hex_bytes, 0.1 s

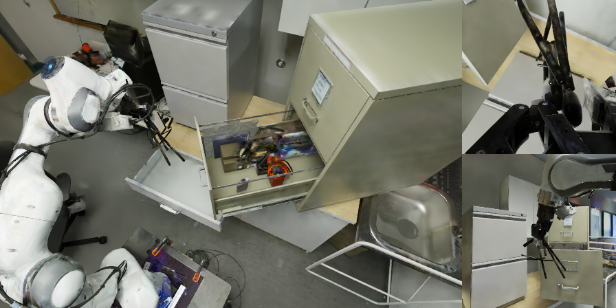R -314 629 599, 30 87 39, -95 27 13, 33. Camera 1116, 0 82 57, 100 0 0

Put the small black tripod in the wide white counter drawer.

81C8658947C48027D4FFE
